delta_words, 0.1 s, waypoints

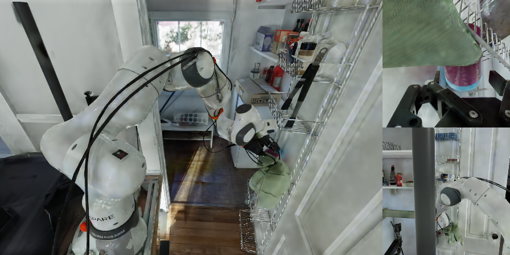R 426 586 704, 59 79 15, -47 19 86, 81. Camera 592, 0 53 85, 100 0 0

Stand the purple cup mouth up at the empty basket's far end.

R right 9 down 13 away 2 ccw 1 tipleft 2 close 1
